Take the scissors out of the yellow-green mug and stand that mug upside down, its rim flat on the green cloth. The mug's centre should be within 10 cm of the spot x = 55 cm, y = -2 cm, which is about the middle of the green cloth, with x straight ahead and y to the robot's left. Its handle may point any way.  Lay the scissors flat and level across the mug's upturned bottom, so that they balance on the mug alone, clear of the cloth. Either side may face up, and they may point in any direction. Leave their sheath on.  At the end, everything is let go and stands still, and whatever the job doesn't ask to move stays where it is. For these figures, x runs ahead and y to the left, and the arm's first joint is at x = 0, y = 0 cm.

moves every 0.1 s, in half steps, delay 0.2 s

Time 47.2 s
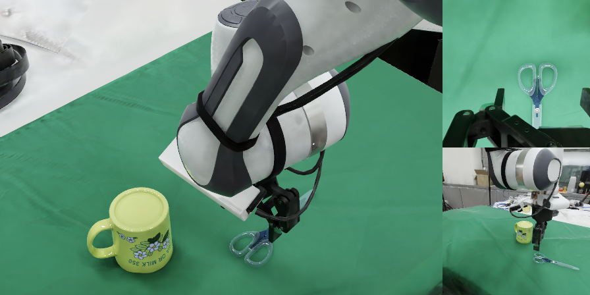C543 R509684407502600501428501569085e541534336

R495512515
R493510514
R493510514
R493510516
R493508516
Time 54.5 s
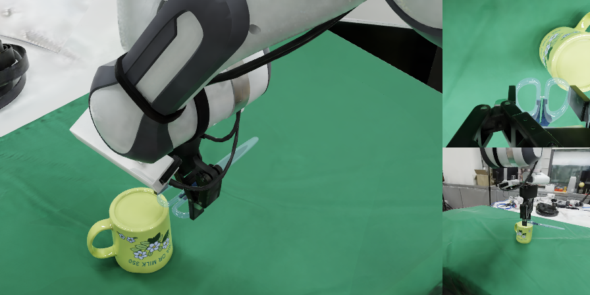C543 R481669404501600501426500567062e538532329

R416514491
R415518492
R432516493
R442522496
R452526500
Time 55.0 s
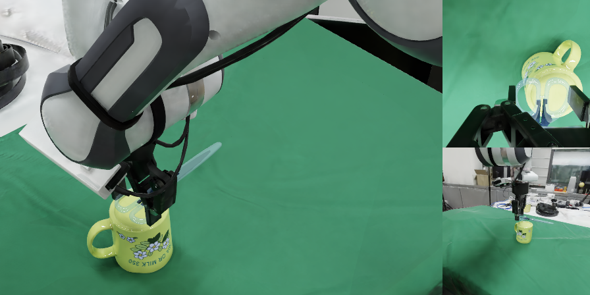C543 R469669401501600501426500567062e534533331

R455528501
R461524501
R468524500
R473524502
R476524504
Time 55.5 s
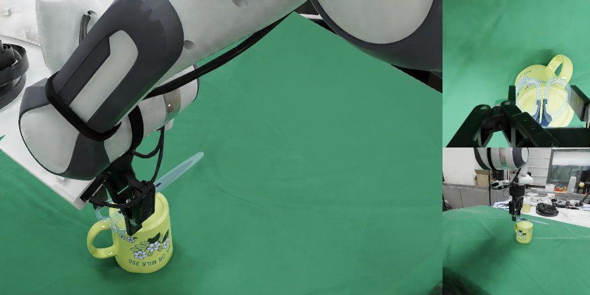C543 R464673400502600499426501567062e531536334

R478524505
R476526505
R476526505
R477520507502498506490
R477516507502498506490
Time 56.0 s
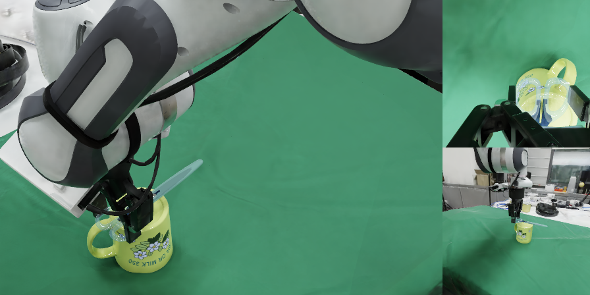C543 R464676400503600499426503567062e529537336

R477510507502498506490
R477508507
R479506507
R479506507
R483506505
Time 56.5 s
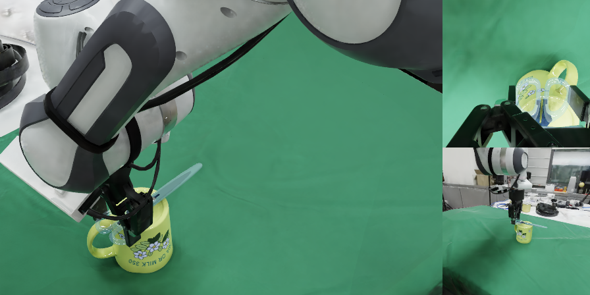C543 R463677400502600499426502567062e529538337

R486506503
R492504501
hold
hold
hold
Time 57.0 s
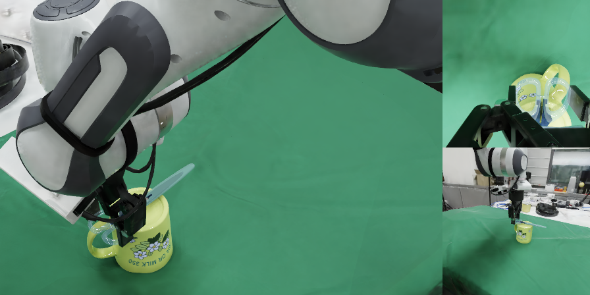C543 R461678401500600500426500567062e528539338

hold
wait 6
R502498499500500500522
R502498499500500500522
R502498499500500500522
R502498499500500500515
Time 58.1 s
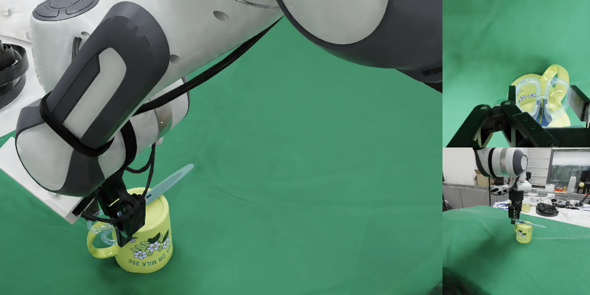C543 R460678401500600500426500567065e527539338

R502498499500500500506
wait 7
R503486497
R503472497
R503442497
R504418494
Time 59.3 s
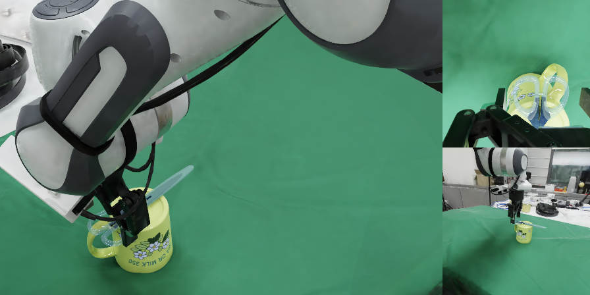C543 R460677401500600500426499567084e529538337

R505398491
R505390491
R503406492
R503426492
R501458491
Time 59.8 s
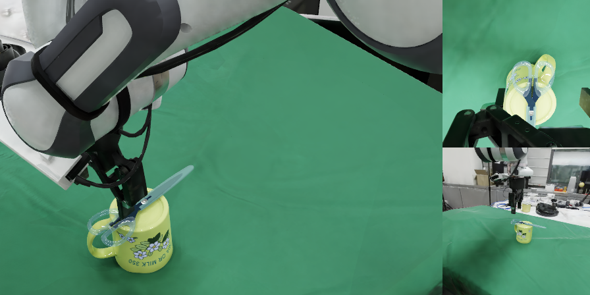C543 R461661402500600502425499567084e533534331

R500482494
R498498494
R498504494
R498504494
R498504494
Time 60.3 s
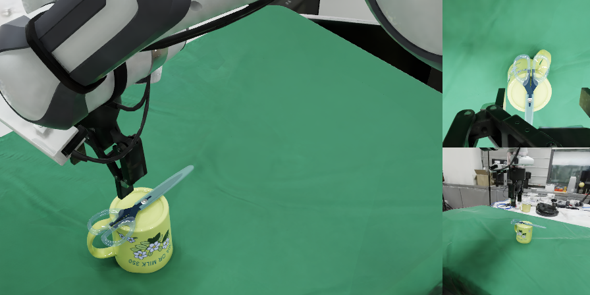C543 R461655401500600502425498567084e536532326

R497502497
R496502502
R494502502
R495502504
R495504504
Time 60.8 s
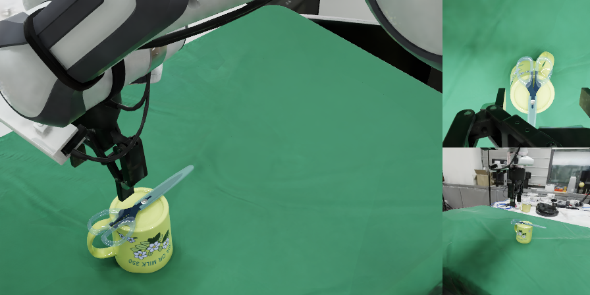C543 R461655400500600500426500567084e536532327

R497504503
hold
hold
hold
hold
